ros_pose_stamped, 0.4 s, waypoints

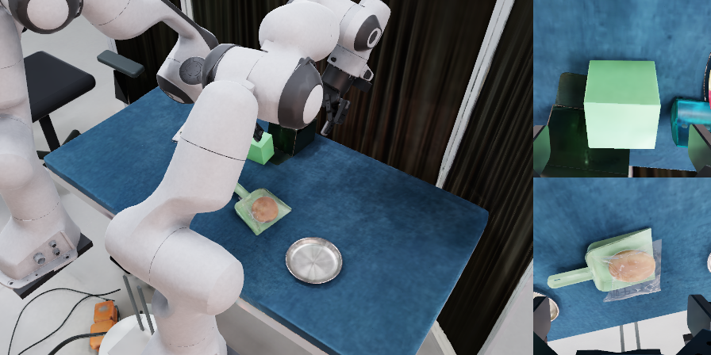R 585 -137 212, -56 13 -82, -30 -95 5, 85. L 522 44 131, 50 2 -87, -12 99 -5, 85. Camera -305 -687 1016, 57 45 -69, 62 -79 0
right_pose: {position: {x: 0.5846, y: -0.1367, z: 0.2120}, orientation: {x: -0.942, y: 0.151, z: 0.300, w: 0.019}}
right_gripper: {position: 0.0850}
left_pose: {position: {x: 0.5219, y: 0.0443, z: 0.1313}, orientation: {x: -0.062, y: 0.964, z: -0.008, w: 0.259}}
left_gripper: {position: 0.0849}

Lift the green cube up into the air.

right_pose: {position: {x: 0.5845, y: -0.1365, z: 0.2119}, orientation: {x: -0.942, y: 0.151, z: 0.300, w: 0.020}}
left_pose: {position: {x: 0.5642, y: 0.0490, z: 0.0542}, orientation: {x: -0.057, y: 0.963, z: -0.007, w: 0.263}}
left_gripper: {position: 0.0848}
